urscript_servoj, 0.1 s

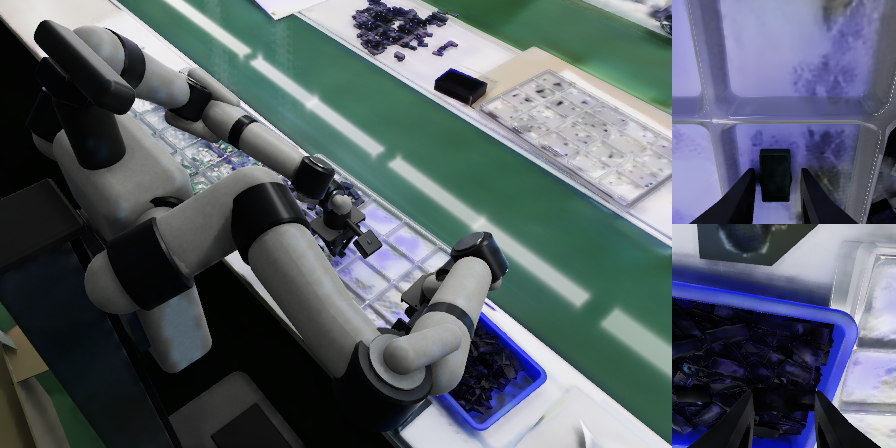R joints -15 83 -20 -122 -61 -67 -45, 325 -305 100, 1 0 -100, -11 99 0, 31. L joints -43 19 -76 -102 -11 75 -52, 366 -10 28, 1 0 -100, -100 -2 0, 24. Camera -160 -621 981, 44 51 -74, 76 -65 0
servoj([-0.2573, 1.4410, -0.3564, -2.1351, -1.0629, -1.1717, -0.7906]) # right
rq_move(166) # right
servoj([-0.7518, 0.3296, -1.3291, -1.7762, -0.1974, 1.3038, -0.9084]) # left
rq_move(187) # left

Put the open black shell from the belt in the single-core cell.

servoj([-0.2520, 1.4401, -0.3578, -2.1395, -1.0682, -1.1680, -0.7905]) # right
rq_move(191) # right
servoj([-0.7560, 0.3349, -1.3289, -1.7848, -0.1959, 1.3089, -0.9112]) # left
rq_move(180) # left
